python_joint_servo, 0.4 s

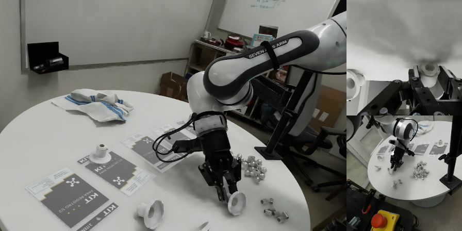R joints -48 79 42 -84 -32 96 -147, 434 -46 20, -69 36 -63, -46 -89 -1, 33. Camera 380 460 403, 43 -81 -41, -80 -55 25
arm.servo_j([-0.844, 1.385, 0.728, -1.468, -0.560, 1.674, -2.563])
arm.gripper.move(0.033)

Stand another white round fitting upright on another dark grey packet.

arm.servo_j([-0.832, 1.387, 0.724, -1.456, -0.562, 1.661, -2.567])
arm.gripper.move(0.000)
